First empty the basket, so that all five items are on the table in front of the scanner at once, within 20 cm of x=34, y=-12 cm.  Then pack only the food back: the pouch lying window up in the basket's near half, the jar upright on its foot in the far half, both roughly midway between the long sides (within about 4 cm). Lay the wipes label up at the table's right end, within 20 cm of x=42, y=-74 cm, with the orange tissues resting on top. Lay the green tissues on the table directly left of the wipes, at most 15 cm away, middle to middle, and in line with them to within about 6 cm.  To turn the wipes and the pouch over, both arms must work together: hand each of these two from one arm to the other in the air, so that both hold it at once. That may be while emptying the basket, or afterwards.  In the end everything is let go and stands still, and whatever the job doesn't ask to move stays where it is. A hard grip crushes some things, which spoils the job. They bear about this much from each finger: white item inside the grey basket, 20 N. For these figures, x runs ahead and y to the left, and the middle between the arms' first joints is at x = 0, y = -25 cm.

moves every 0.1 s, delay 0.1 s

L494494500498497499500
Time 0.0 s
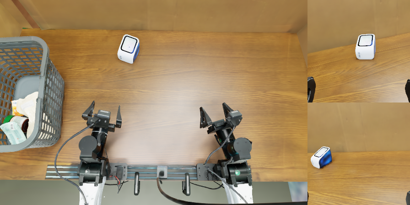C571 R559679311473503596594520526097 L455680311512507599598512487096

L489487500496494498500
L476470499491487496500
L465447498491482494500
L452429498490475492500
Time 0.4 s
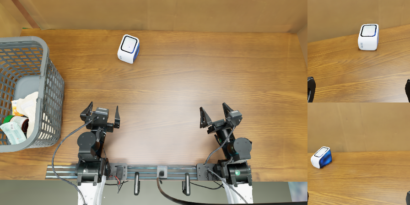C571 R559679311473503596594520526097 L451679311506520598599510492096

L446425499488471492500
L441425499487468492500
L437427499487466492500
L433435497489465492500
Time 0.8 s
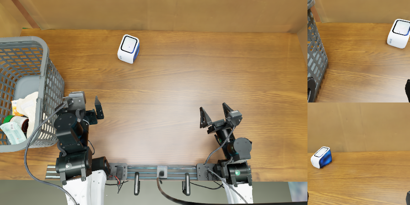C571 R559679311473503596594520526097 L434660310479542588598504521096

L432442497490465491500
L427456495490463488500
L422465495491462486500
L417475494493459484500
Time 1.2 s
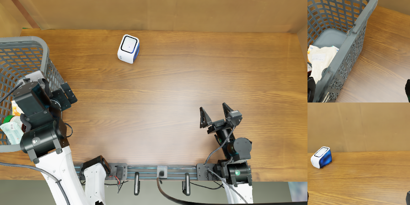C571 R559679311473503596594520526097 L412646310456563564583501556096

L416482493494459484500
L423485493495461487500
L430486493496465491500
L446488494498472496500
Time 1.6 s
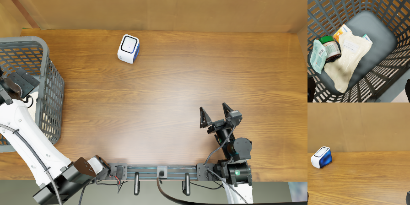C571 R559679311473503596594520526097 L386645309451582531553499585096

L458489494500478499500
L477489495501486502500
L487488496502492503500
L493490496502495503500
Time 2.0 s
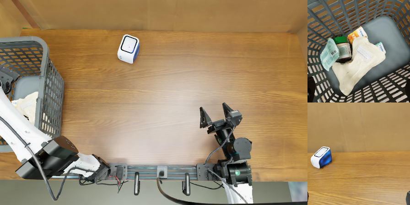C571 R559679311473503596594520526097 L374644309450585518535500594096

L494491497502496503500
L494493497501497503500
L495493497501497503500
L495493498501498502500
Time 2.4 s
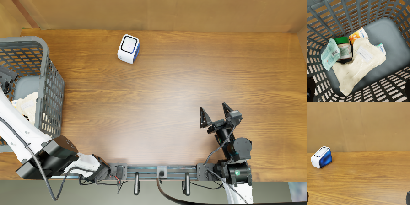C571 R559679311473503596594520526097 L374643308449584518533500594096

L497495499
L498498500
hold
hold
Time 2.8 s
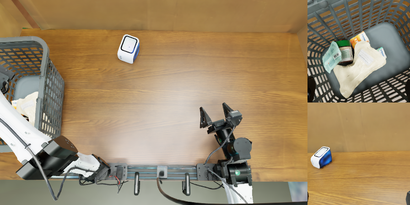C571 R559679311473503596594520526097 L373642308447583518532499595096

hold
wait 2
L498508498496498499500
L496517497493496498500
L490535495485491497495
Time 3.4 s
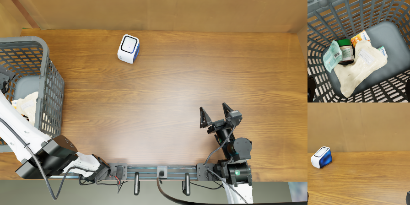C571 R559679311473503596594520526097 L372643308448584516531501595096

L487549492478488495495
L483568488469484494490
L482579487464483494490
L483575486465485496490
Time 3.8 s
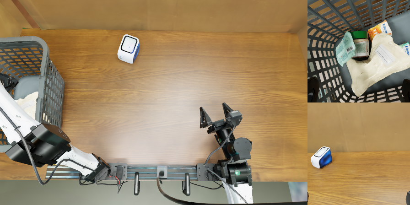C571 R559679311473503596594520526097 L367659305453588488519523596086

L484566485467487498490
L489545487475491500490
L491531492482494502490
L495511498491498504490
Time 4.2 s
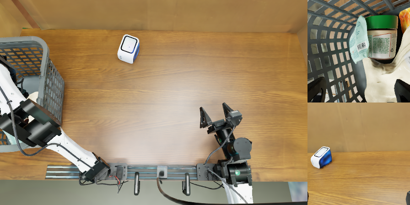C571 R559679311473503596594520526097 L362682301463581454510553584071

L497500501496500505490
L500496502498501504490
L501497503499501503490
L502498503499501502492
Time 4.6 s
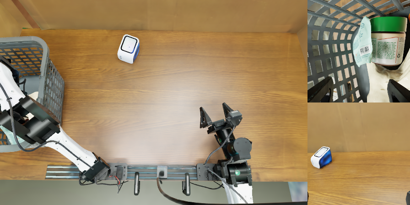C571 R559679311473503596594520526097 L361684300462577449507557582056

L502498504
L502499503
hold
hold
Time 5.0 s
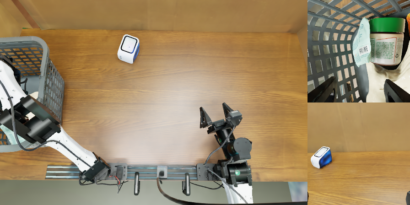C571 R559679311473503596594520526097 L361683301461576449507558581051

hold
hold
L497506495
L494512491500501500500
L492517487
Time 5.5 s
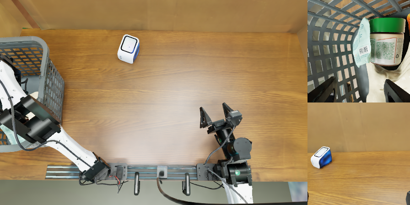C571 R559679311473503596594520526097 L361685301460576449507558581051

L491515483500503499500
L490508481
L492503482
L493502484
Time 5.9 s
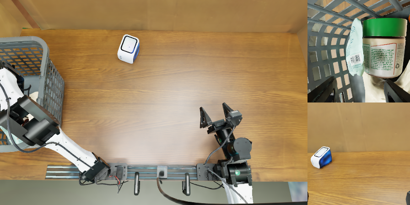C571 R559679311473503596594520526097 L358693298460576449508558581051

L493504486
L493503484
L493501482
L493495480
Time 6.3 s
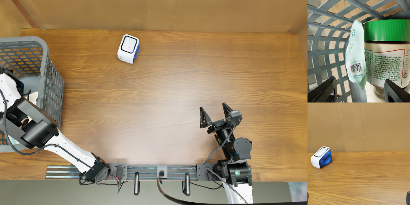C571 R559679311473503596594520526097 L356697295460576449509558581051

L494492479
L493493480
L493496481
L493500482
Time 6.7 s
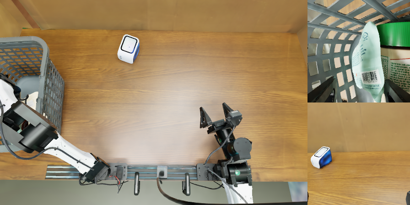C571 R559679311473503596594520526097 L354697290460576450509558581051

L493502483
L495499486499501500495
L497495489500501500495
L498493492500501501490
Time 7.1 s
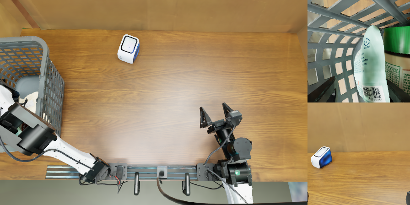C571 R559679311473503596594520526097 L353700287460576450510558581047

L498493493500500501490
L498492493501500501490
L498492493501500501490
L498493494501500501490
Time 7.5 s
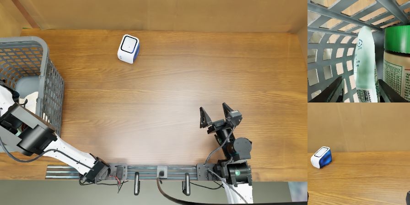C571 R559679311473503596594520526097 L353699286460576450510558581033

L499496498500500501490
L501494500500500500490
L501489502500500500490
L503478504500500500490
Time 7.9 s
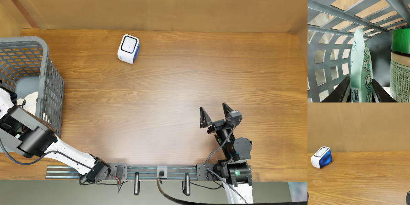C571 R559679311473503596594520526097 L352697285459576450509558581020

L503467508501500501491
L502465510501500503492
L501467510501499504495
L500478511502500504495
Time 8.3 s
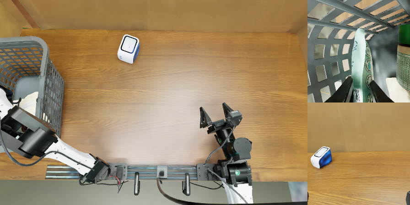C571 R559679311473503596594520526097 L354690285462577449511559580017

L498486511502500504505
L498492508502500503500
L498492508502500503500
L499493508502500503500
L499493508502500503500
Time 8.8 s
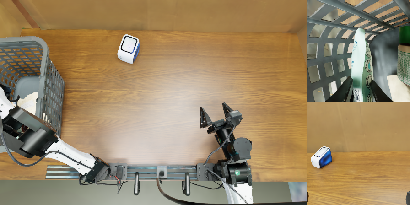C571 R559679311473503596594520526097 L354688286460576449510559580017

L499494506
L499496503
L500498501
hold
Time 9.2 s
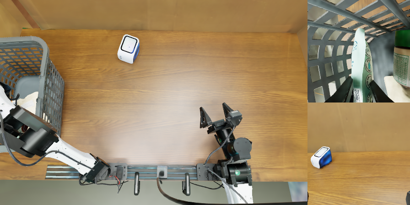C571 R559679311473503596594520526097 L353686287459576450509558581017

hold
R492496501499497497500 L502491502501502500500
R485492503497493495500 L503483503501504501500
R469482507495486489500 L505473505503508502500
